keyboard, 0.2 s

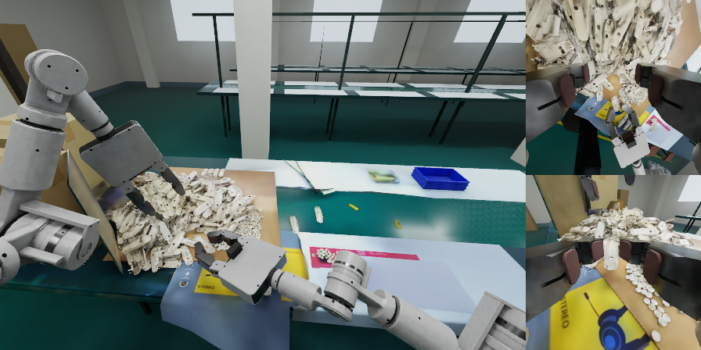R -194 587 478, -77 24 59, 60 1 80, 25. L -333 488 573, 20 95 22, 77 -29 57, 101. Base. Camera 662, 0 55 83, 100 0 0

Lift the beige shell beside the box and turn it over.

R> r2 w1 k15 e5 j12 x1 L> x1 B 0 0 0.1
